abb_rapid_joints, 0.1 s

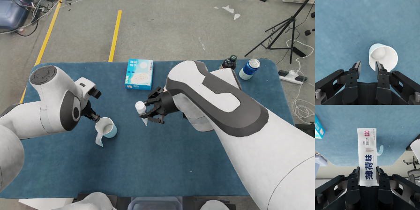R joints 19 -13 5 -149 71 128 13, 372 54 261, -5 77 -63, -100 -6 0, 32. L joints 16 -15 -10 -160 -8 143 -4, 369 285 154, -2 -4 -100, -48 -88 4, 32. Camera 148 -15 866, 38 3 -93, 6 -100 -1
T_ROB_R: MoveAbsJ [18.5,-13.3,4.6,-148.8,71.5,128.4,13.2], vmax, fine, tool0;
T_ROB_R: g_MoveTo 31.5;
T_ROB_L: MoveAbsJ [15.7,-15.2,-10.0,-159.5,-7.7,143.0,-4.2], vmax, fine, tool0;
T_ROB_L: g_MoveTo 31.9;

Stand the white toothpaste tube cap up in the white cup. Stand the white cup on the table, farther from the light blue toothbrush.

T_ROB_R: MoveAbsJ [22.3,-9.5,9.0,-145.7,76.3,134.0,14.9], vmax, fine, tool0;
T_ROB_R: g_MoveTo 0.0;
T_ROB_L: MoveAbsJ [15.9,-13.7,-7.6,-156.2,-6.3,140.9,4.8], vmax, fine, tool0;
T_ROB_L: g_MoveTo 31.5;
